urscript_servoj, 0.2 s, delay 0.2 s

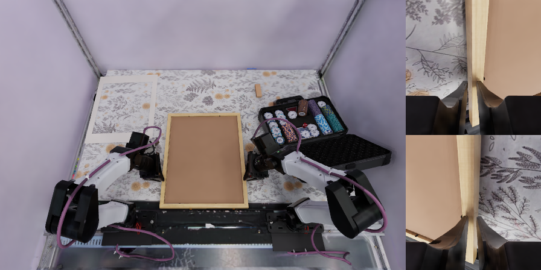R joints 28 74 32 -27 -14 33, 171 -144 27, 21 37 -90, 1 -93 -38, 13. L joints -14 70 31 -36 18 -18, 168 201 27, 18 -36 -91, 0 -93 37, 12. Camera -176 8 954, 50 2 -86, 1 -100 -2
servoj([0.4895, 1.2832, 0.5573, -0.4777, -0.2403, 0.5750]) # right
rq_move(218) # right
servoj([-0.2419, 1.2184, 0.5354, -0.6202, 0.3160, -0.3196]) # left
rq_move(220) # left

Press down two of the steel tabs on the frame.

servoj([0.4954, 1.3111, 0.5516, -0.4609, -0.2299, 0.5780]) # right
rq_move(220) # right
servoj([-0.2459, 1.2494, 0.5278, -0.5769, 0.3132, -0.3200]) # left
